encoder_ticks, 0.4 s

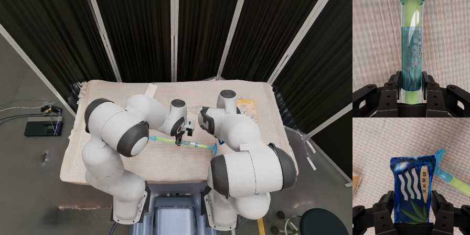R joints -25 -19 32 -160 8 135 108, 333 -237 144, -14 -9 -99, -43 90 -2, 49. L joints -17 7 -19 -151 -13 148 26, 303 -4 63, -20 -5 -98, -97 11 19, 26. Camera -163 -2 1200, 48 2 -87, 6 -100 1
1766,1829,2409,227,2139,3579,3280,49,1850,2124,1828,336,1899,3738,2344,26

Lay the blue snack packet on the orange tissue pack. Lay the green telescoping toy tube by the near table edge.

1683,1904,2376,301,2083,3569,3293,49,1828,2061,1798,260,1833,3767,2311,0
